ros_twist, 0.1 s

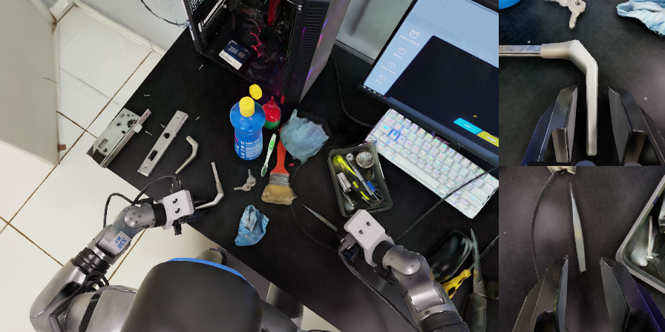R 198 -203 53, 36 54 -76, 83 -56 -1, 23. L 196 107 15, 38 -71 -59, -89 -46 -2, 24. Camera 122 -30 753, 25 7 -97, 19 -98 -2

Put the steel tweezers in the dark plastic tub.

right_twist: {linear: {x: 0.005, y: 0.003, z: 0.001}, angular: {x: -0.02, y: -0.05, z: -0.03}}
right_gripper: {position: 0.023}
left_twist: {linear: {x: 0.000, y: 0.000, z: 0.000}, angular: {x: 0.00, y: 0.00, z: 0.00}}
left_gripper: {position: 0.025}
